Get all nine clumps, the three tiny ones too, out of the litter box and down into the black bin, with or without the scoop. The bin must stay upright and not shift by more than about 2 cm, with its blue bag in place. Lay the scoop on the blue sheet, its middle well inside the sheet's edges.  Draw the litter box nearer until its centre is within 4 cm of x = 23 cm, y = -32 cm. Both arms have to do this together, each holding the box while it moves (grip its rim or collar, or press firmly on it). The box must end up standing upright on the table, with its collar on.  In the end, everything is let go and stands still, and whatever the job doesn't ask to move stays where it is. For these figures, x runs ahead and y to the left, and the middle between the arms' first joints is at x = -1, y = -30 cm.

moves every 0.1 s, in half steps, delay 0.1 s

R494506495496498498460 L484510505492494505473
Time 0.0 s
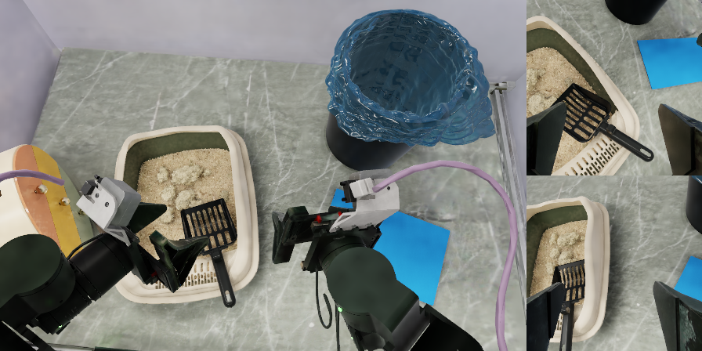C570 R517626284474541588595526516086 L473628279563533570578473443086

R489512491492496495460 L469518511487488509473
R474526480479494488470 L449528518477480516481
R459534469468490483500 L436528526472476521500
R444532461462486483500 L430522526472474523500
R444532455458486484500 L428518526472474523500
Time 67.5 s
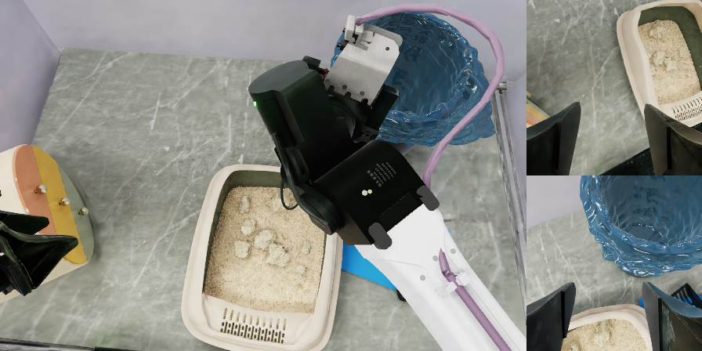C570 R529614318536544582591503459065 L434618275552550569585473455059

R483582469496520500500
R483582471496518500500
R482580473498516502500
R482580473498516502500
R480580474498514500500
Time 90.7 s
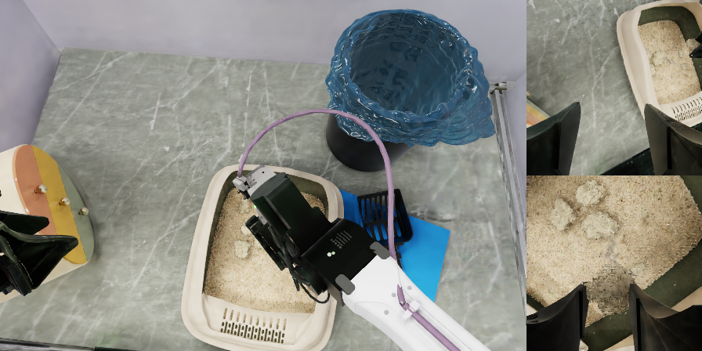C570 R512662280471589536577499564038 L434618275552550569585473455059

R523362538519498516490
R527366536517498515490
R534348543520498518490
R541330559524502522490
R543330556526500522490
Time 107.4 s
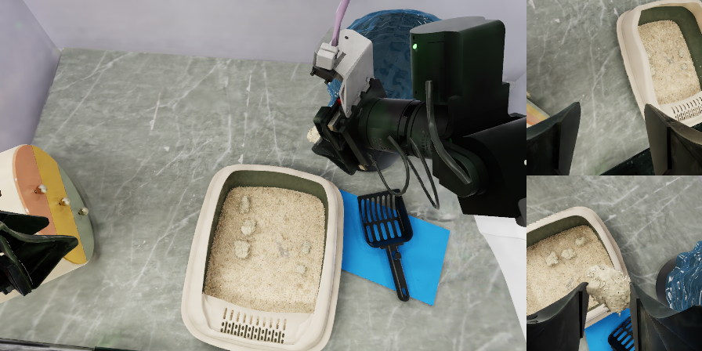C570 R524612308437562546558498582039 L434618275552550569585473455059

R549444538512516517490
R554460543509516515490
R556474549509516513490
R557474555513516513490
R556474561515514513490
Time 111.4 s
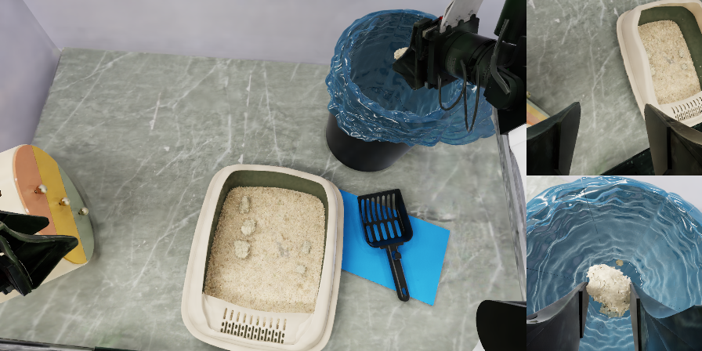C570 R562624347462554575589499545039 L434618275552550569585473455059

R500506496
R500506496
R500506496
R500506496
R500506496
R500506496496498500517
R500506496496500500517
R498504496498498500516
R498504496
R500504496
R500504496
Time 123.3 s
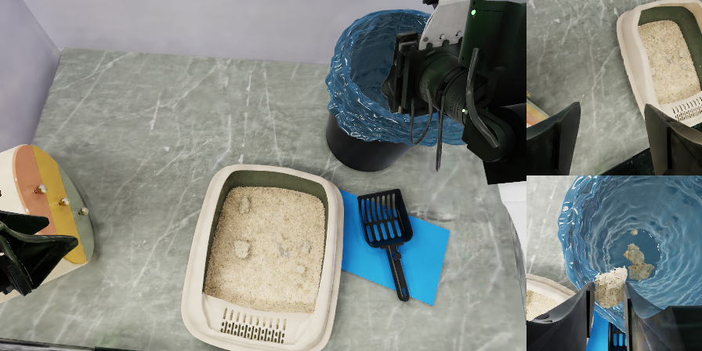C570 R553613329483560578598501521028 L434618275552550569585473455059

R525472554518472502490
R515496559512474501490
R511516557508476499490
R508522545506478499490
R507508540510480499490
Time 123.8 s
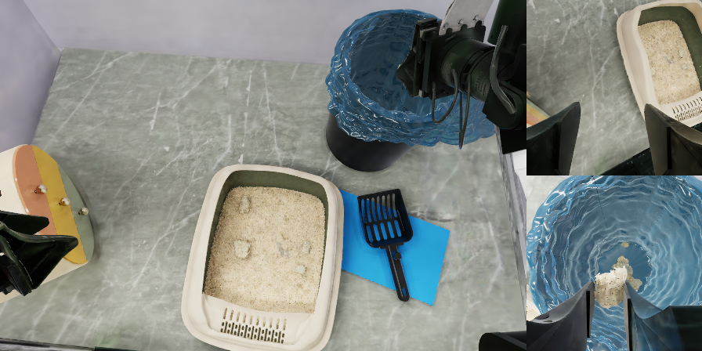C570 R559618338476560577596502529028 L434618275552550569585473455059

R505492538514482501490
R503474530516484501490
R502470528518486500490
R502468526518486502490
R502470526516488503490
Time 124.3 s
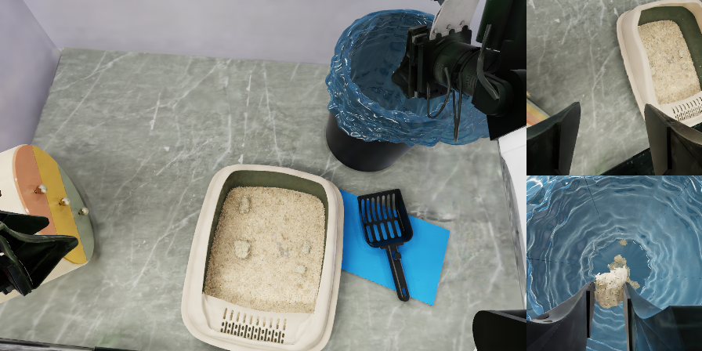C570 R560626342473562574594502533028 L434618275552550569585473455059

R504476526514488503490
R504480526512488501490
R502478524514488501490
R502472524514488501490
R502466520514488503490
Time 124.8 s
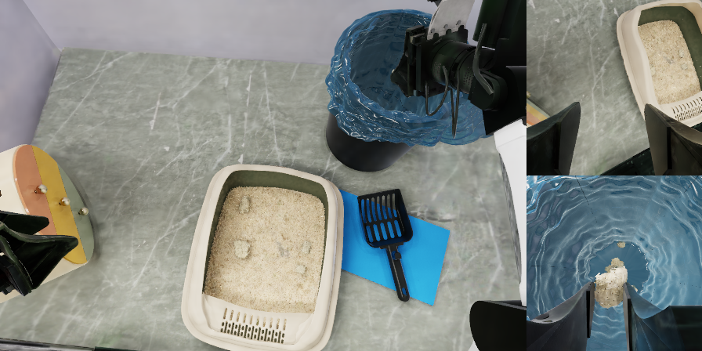C570 R561629344473563573594502534027 L434618275552550569585473455059

R502462518516490503490
R501464512514490503490
R501462510514490503490
R499462510514490503490
R499462510514490503490
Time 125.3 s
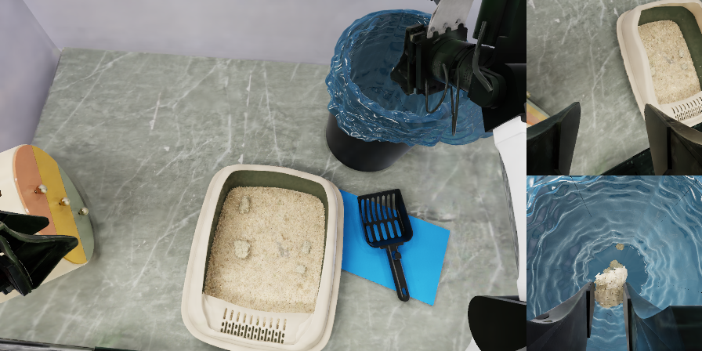C570 R561629345472563573594502535027 L434618275552550569585473455059

R501464510514492503490
R499468508512494501490
R496480504508496501490
R496486500
R498490498
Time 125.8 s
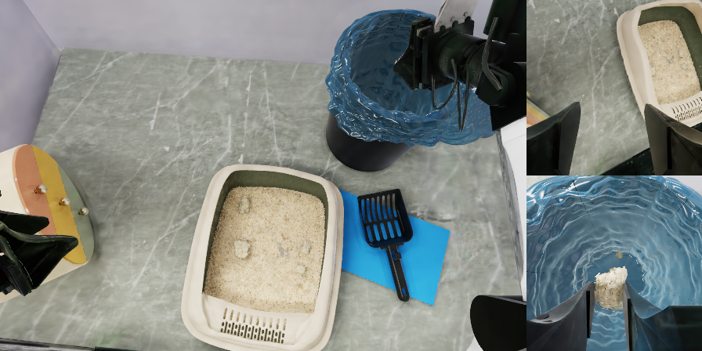C570 R562626347468558575592501539027 L434618275552550569585473455059

R500494498
R500494496
R500494496
R500496496
R500496496
R500496498
R500496498
R500496498
R500496498
R502496498
R502496498
R502496498500502500535
R502496498500502500535
R502496498500500498533
R502496498
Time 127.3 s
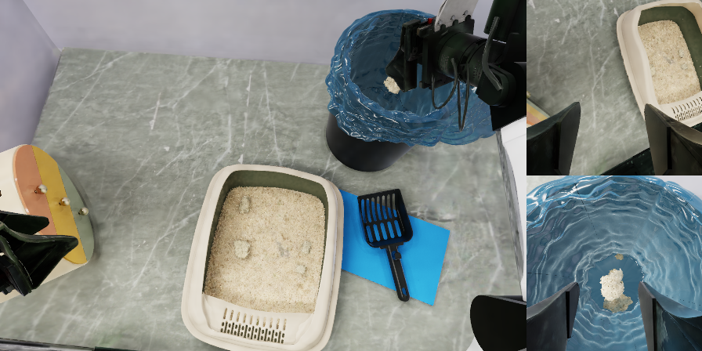C570 R562625347468558575592501539060 L434618275552550569585473455059

hold
R500506496
R502510496
R497502488498498500500
R494492482
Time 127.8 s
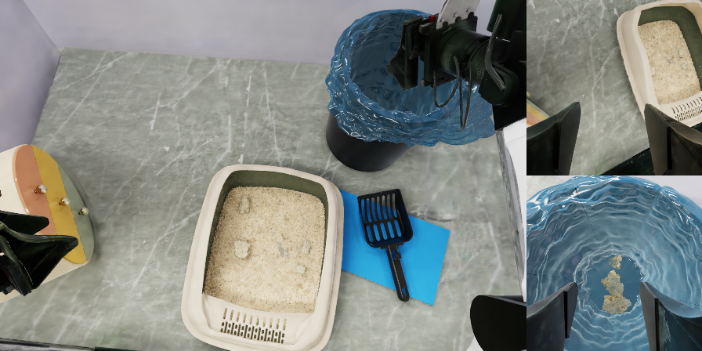C570 R562624347468557576592500539061 L434618275552550569585473455059

R482456455504490504500
R474426430508482505500
R460418415511476507500
R448422414513472509500
R439458427505470506500
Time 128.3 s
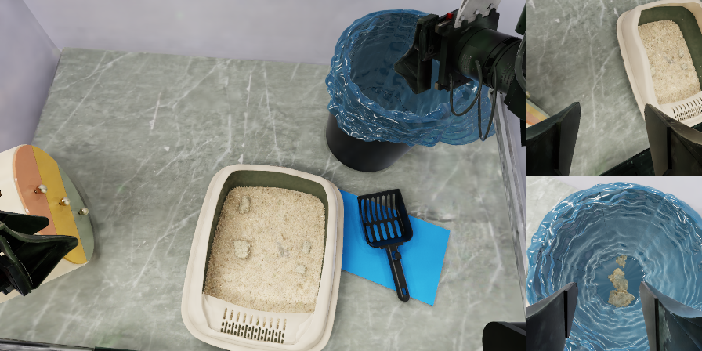C570 R560610338464551578591499542061 L434618275552550569585473455059

R431492440494468503500
R418522453486464497500
R412538456479462494500
R412536457483464493500
R413542465483464493500
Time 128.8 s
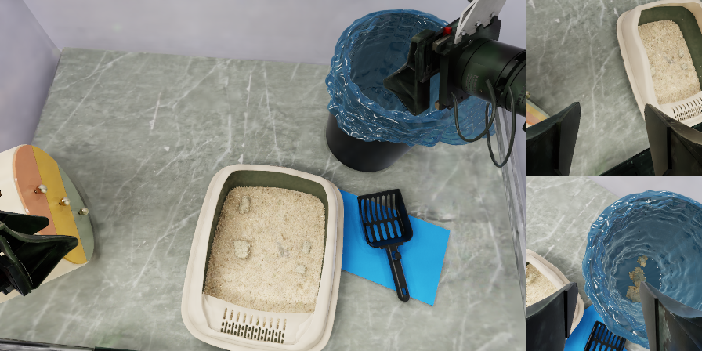C570 R549602326453550573583497556061 L434618275552550569585473455059

R417564469479466492500
R419568469479466492500
R421572471481468492500
R423576471481468492500
R427588470481472490500
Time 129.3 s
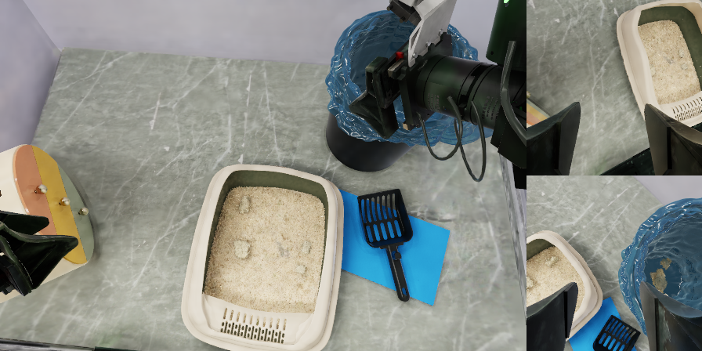C570 R536605319444555562572496569061 L434618275552550569585473455059

R431596466481474490500
R437596463483476489500
R443578463491478491500
R447560466499480492500
R449554470503480494500
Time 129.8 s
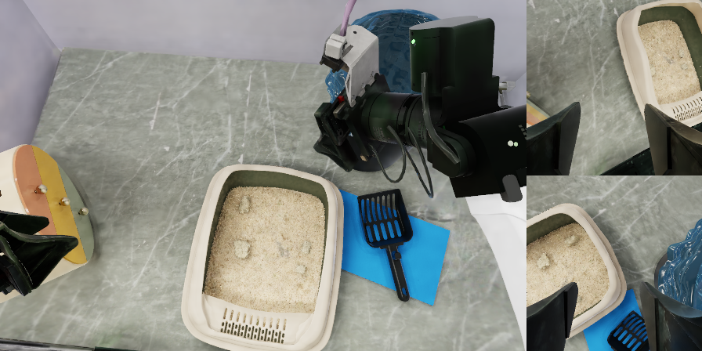C570 R525620311440566546562502579061 L434618275552550569585473455059

R449558472503482492500
R450566474501482492500
R452570476499482492500
R452572474499482492500
R453570472501482492500
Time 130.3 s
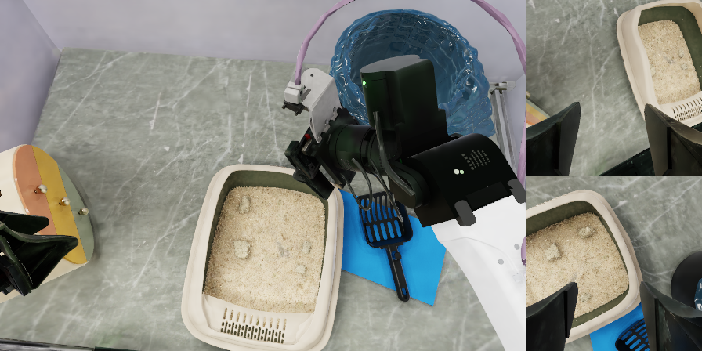C570 R517630304439569538554500584061 L434618275552550569585473455059

R451570470501482492500
R451568468501480492500
R451566470501482492500
R453570470499482492500
R453572468499482492500
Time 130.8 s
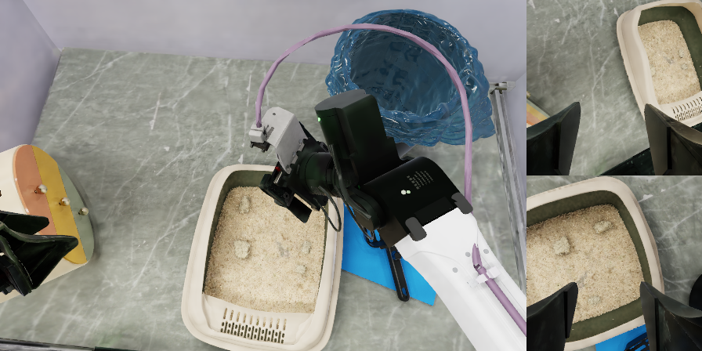C570 R510641297440573531545499589061 L434618275552550569585473455059

R453574466499482492500
R453576466499482490500
R453578466497482490500
R453582466497482490500
R455590466495482490500
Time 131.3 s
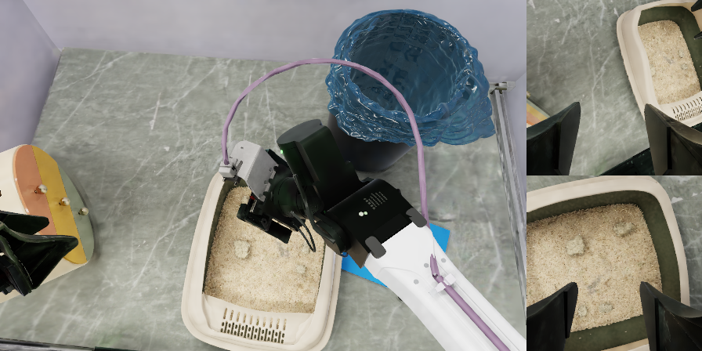C570 R502649290440576525536497593061 L434618275552550569585473455059

R455600464493482487500
R455606464491482487500
R455610464491482485500
R458614461491482485500
R460612461491482485500
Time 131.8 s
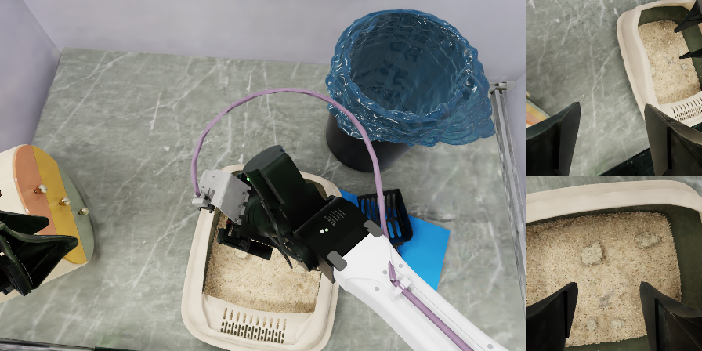C570 R494659284441579518526497596061 L434618275552550569585473455059

R467616465491484487500
R473620470491486489500
R484620477493490491500
R493614485493494493500
R495600488495496494500
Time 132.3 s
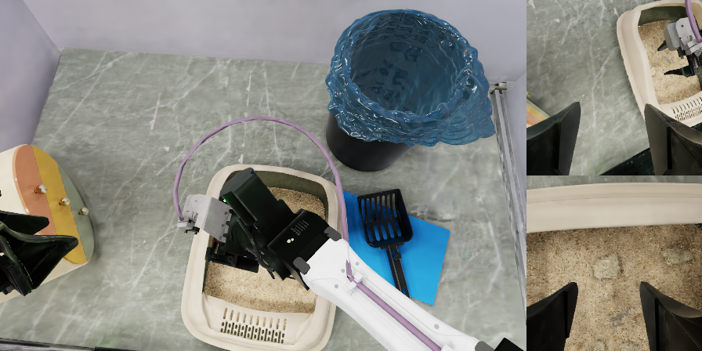C570 R489672279444582512519499598061 L434618275552550569585473455059

R495578490498496496500
R495572490498496496500
R497570488495496494500
R499574486494496495500
R500578482493496493500
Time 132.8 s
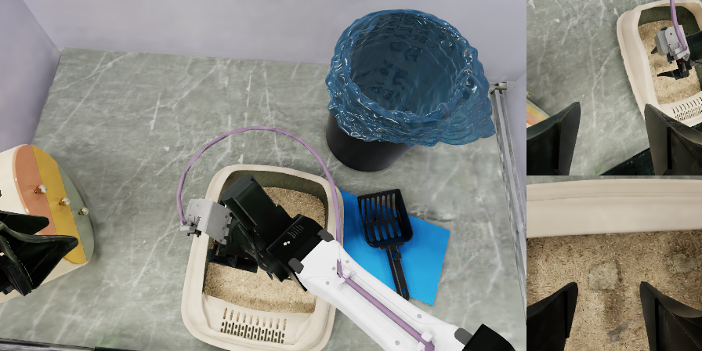C570 R488678280443581514520497598061 L434618275552550569585473455059

R502578480491496493500
R502574480491496493500
R502572480493496493500
R504568480491496493500
R504562478491496493500
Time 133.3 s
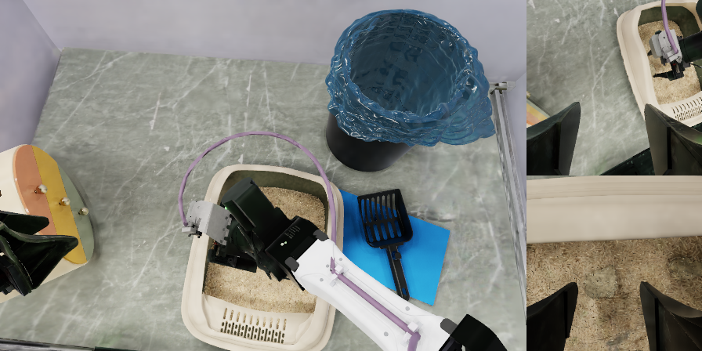C570 R488682281443581514520497598061 L434618275552550569585473455059

R504558478491496493500
R504554478491496493500
R506554477491496493500
R506554477491496493500
R506550477491496493500
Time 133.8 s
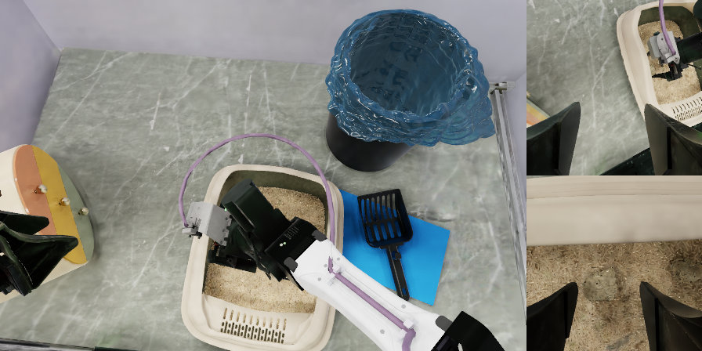C570 R488685280444581514519497598061 L434618275552550569585473455059

R505532484494496495500
R499508494
R496494502
R496494500
R496496500
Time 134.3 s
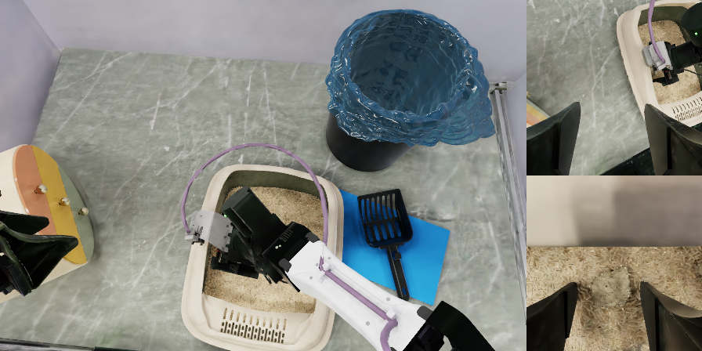C570 R489690278446584510518500598061 L434618275552550569585473455059

R496496500
R496496500
R496496500
R498496502
R498496502
R498496502
R498496502
R498496502500500502460
R498496502500500502460
R498496502500500500460
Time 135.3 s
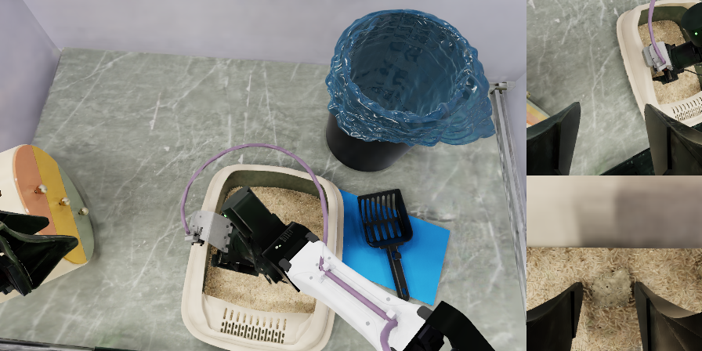C570 R489690278446584509517500599041 L434618275552550569585473455059

R498496502502500500469
R498496502502500500469
R498496502502500500469
R498496502
R498496502
R498496502
hold
R500472502
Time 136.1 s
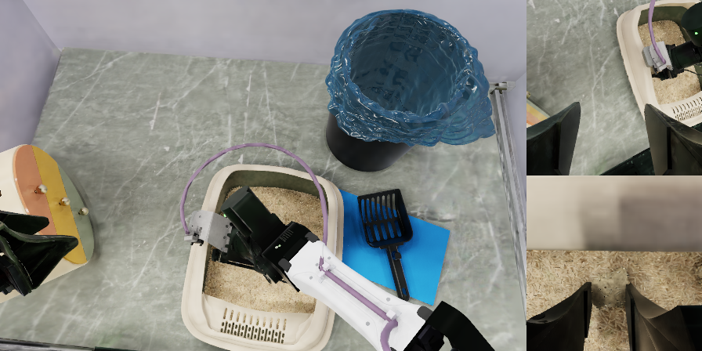C570 R488690278446583509517500599031 L434618275552550569585473455059

R500446502
R506400505500504502490
R517364507500506502490
R538340519503518508490
R557332533505528512490
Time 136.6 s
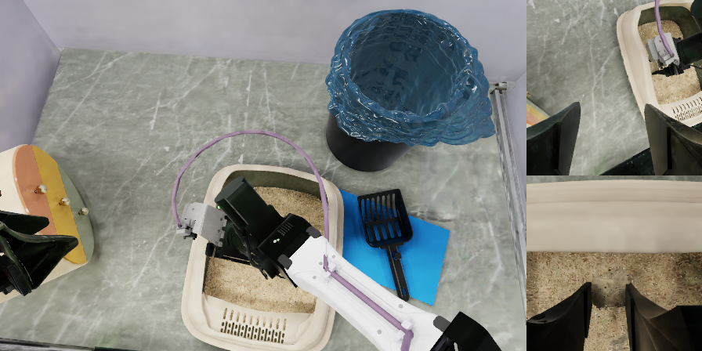C570 R486678280444583510517499599031 L434618275552550569585473455059

R576344540503536514490
R588358546499542514490
R586364547499544514490
R580364545499544516490
R578360543499544516490
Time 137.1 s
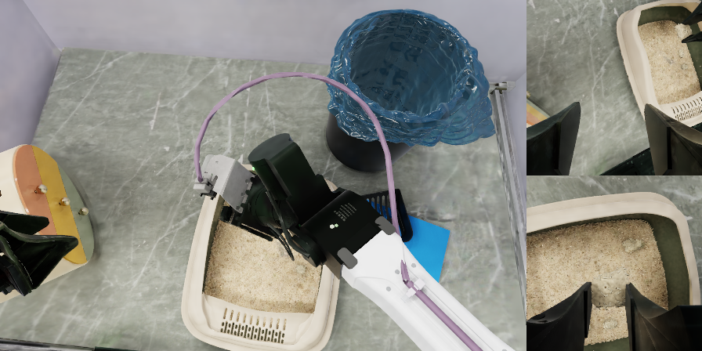C570 R496649290439575526534494594031 L434618275552550569585473455059

R578358543500544518490
R582360545500546518490
R586366543500546518490
R594378546500546518490
R601394551500546518490
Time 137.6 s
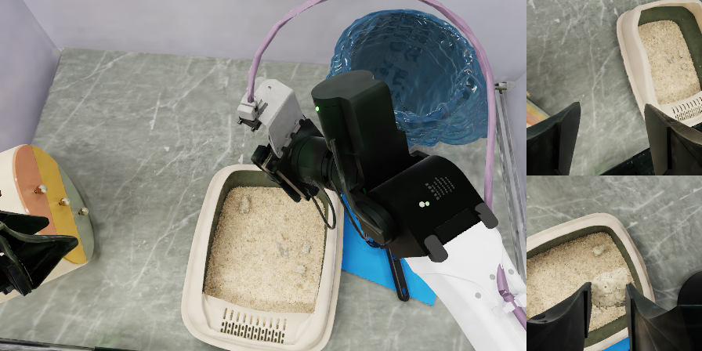C570 R507621301438564545555494584031 L434618275552550569585473455059

R597432548495542514490
R586464545491536511490
R574494542489530507490
R570506544488528505490
R572508546490526505490
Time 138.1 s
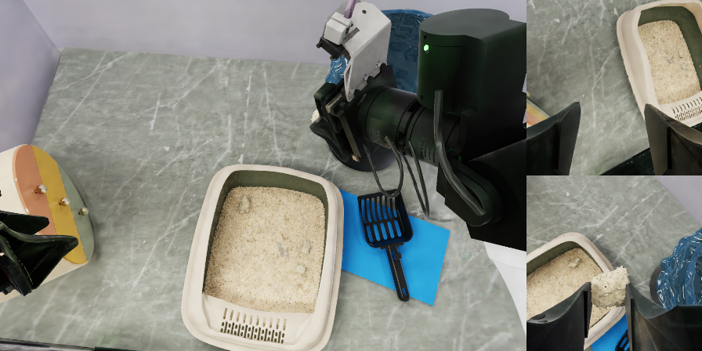C570 R522604310443556561571495571031 L434618275552550569585473455059

R574502548493526507490
R576502548497526506490
R576504548497524506490
R574508548497522508490
R573508552499522508490
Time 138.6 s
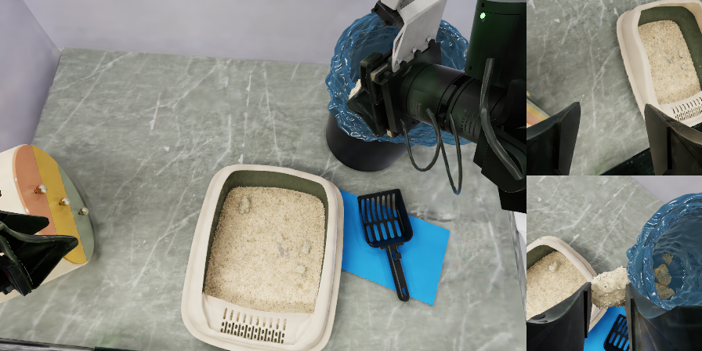C570 R535603318451555568580496560031 L434618275552550569585473455059

R573512554499522508490
R569510556503522510490
R566510563505522510490
R564514565507524511490
R558530569503524508490
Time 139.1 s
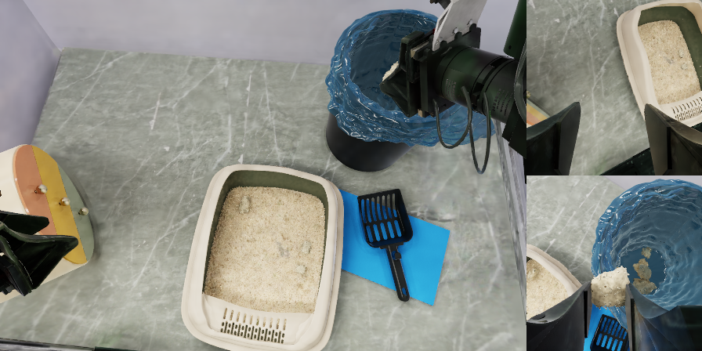C570 R548605326459554573586497551031 L434618275552550569585473455059

R554542572499524506490
R550560572494522505490
R550568572492524503490
R548558564496524502490
R543544556498524502490
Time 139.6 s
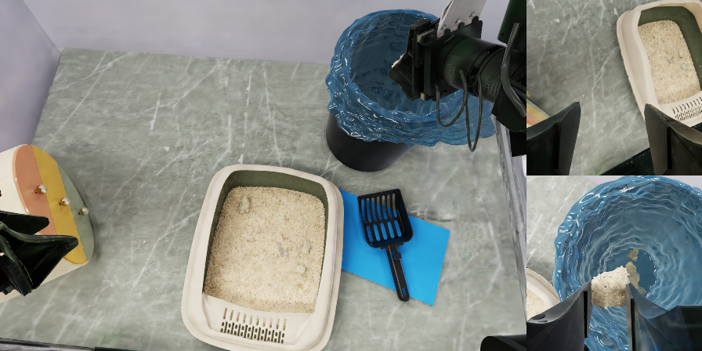C570 R555614336465556575590499543031 L434618275552550569585473455059

R536534549500522502490
R531528537500518502490
R531528535500518502490
R531522531500516502490
R531524531500516502490
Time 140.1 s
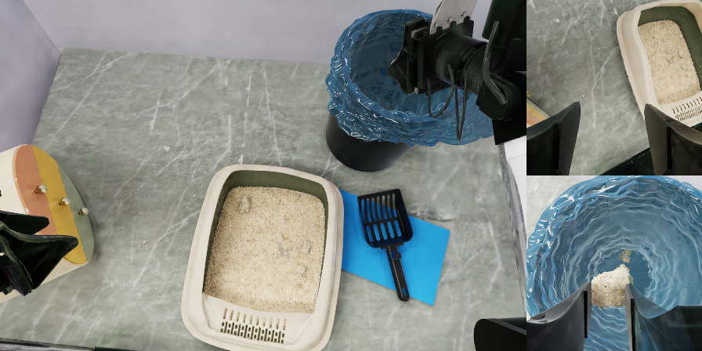C570 R557619341469557576592499538031 L434618275552550569585473455059

R531528531498516502490
R531526531498516502490
R531522529500516502490
R531516529502516504490
R530508525504516504490
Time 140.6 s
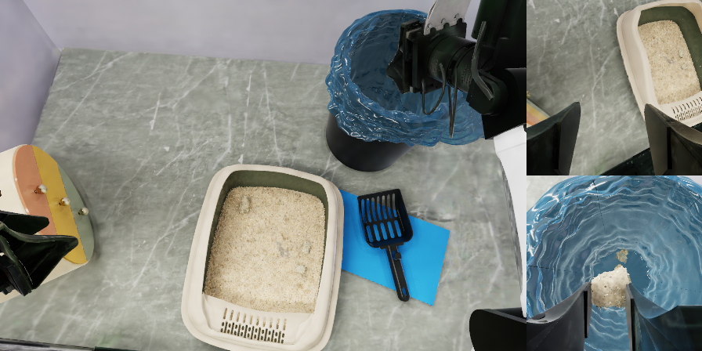C570 R558623344472559576593499536031 L434618275552550569585473455059

R528506522502514504490
R528510518502512504490
R525512516500512504490
R525510516500512504490
R525512514500512502490
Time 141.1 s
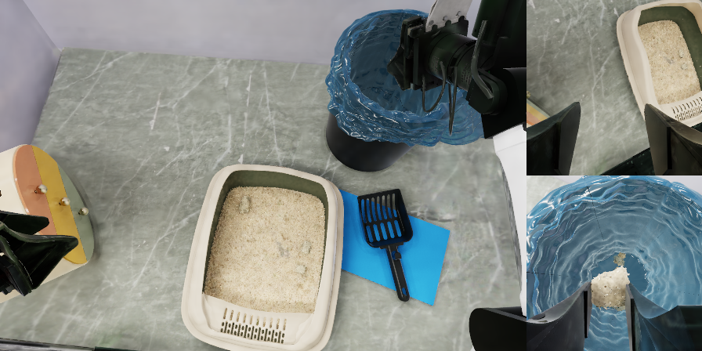C570 R558623345473557577594499534031 L434618275552550569585473455059

R523514512498510502490
R515514509498506502490
R504514504
R498510500
R496506498
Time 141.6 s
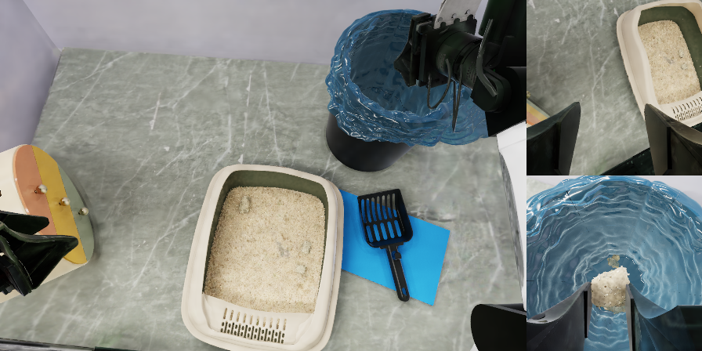C570 R562624347476557579596500529031 L434618275552550569585473455059

R496502498
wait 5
R500500498500500498517
R500500498500500498517
R500500498500500498516
hold
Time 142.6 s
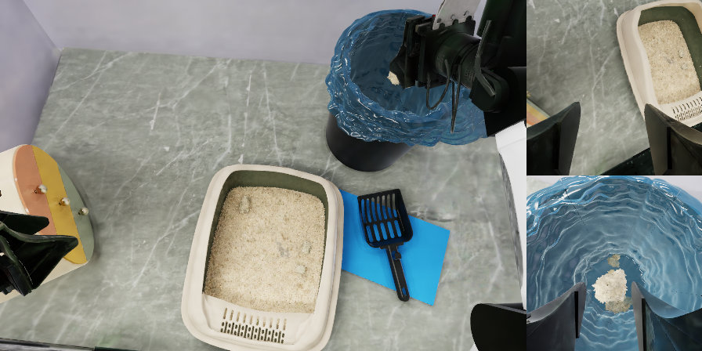C570 R562624347476557578596500529046 L434618275552550569585473455059

hold
hold
hold
R499492490
R494484482500502500500
R482454451500510500500
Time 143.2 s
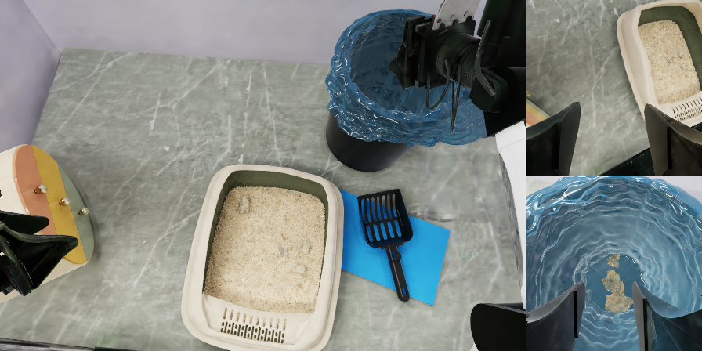C570 R562624347476557578596500529047 L434618275552550569585473455059

R469426422500516500500
R454408406500518502500
R443392403506518503500
R446406412506520503500
R451434422502524502500
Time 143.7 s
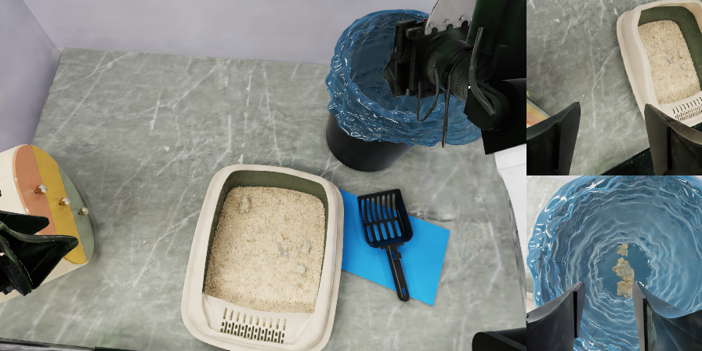C570 R555616337482558579597499523047 L434618275552550569585473455059

R450464432496528502500
R446480436494530503500
R445484441496530502500
R447480442500532502500
R451482444502532504500
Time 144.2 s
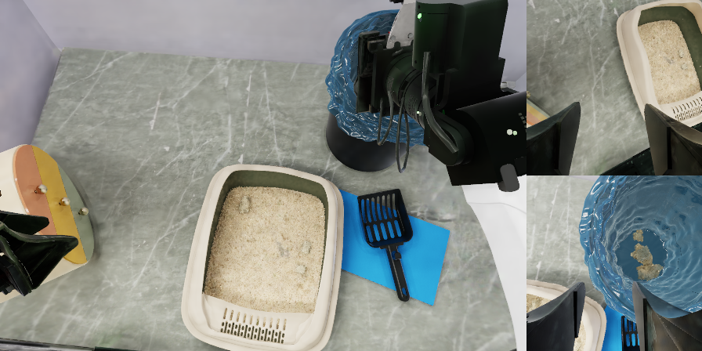C570 R542613328491561579599498513047 L434618275552550569585473455059

R453486446502534504500
R457496448505532506500
R461508449503528506500
R466522451505524506500
R466520457507520509500
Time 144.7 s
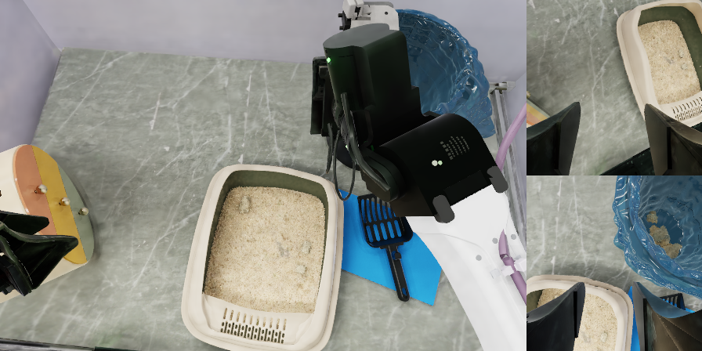C570 R530618320501563578600497501047 L434618275552550569585473455059

R469518463513516513500
R467512469518514517500
R468512475519514516500
R464510479520512518500
R462512481520512518500
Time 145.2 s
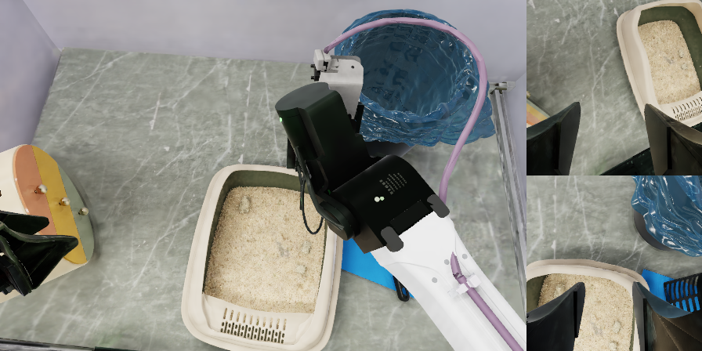C570 R523631312505565576600498495047 L434618275552550569585473455059

R462518479518512519500
R462518479518512517500
R462516479518512519500
R462518479518510519500
R464518479518512519500
